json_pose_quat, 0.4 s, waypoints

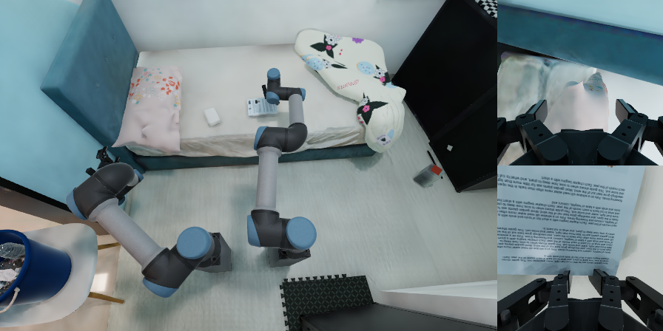R 955 -272 32, 16 -17 -97, 98 11 15, 24. L 593 757 97, 96 6 -26, 24 27 93, 85. Camera -149 -3 1231, 46 -3 -89, -8 -100 -1
{"right": {"position": [0.955, -0.272, 0.032], "rotation": [0.120, 0.668, 0.734, -0.009], "gripper": 0.024}, "left": {"position": [0.593, 0.757, 0.097], "rotation": [0.472, 0.464, 0.643, 0.384], "gripper": 0.085}}

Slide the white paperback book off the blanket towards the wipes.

{"right": {"position": [0.955, -0.248, 0.030], "rotation": [0.114, 0.650, 0.751, -0.010], "gripper": 0.032}, "left": {"position": [0.593, 0.756, 0.096], "rotation": [0.470, 0.461, 0.647, 0.385]}}
